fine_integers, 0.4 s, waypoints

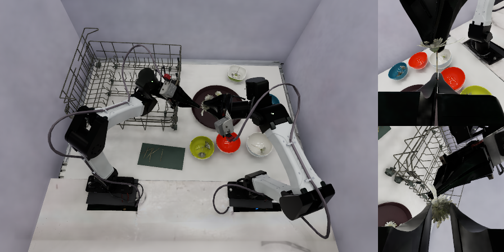R 220 -86 330, 9 92 -37, 38 31 87, 26. L 248 -48 296, -38 -92 5, -88 35 -31, 0. Camera -199 -21 976, 47 0 -88, 4 -100 2
22024,-8618,32968,-5561,-24261,-16711,2636,24763,-4811,29623,6844,-14885,11728,37

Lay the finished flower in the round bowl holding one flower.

21258,-9075,33214,-5476,-24349,-17068,2054,24629,-4855,29844,6613,-14969,11805,0
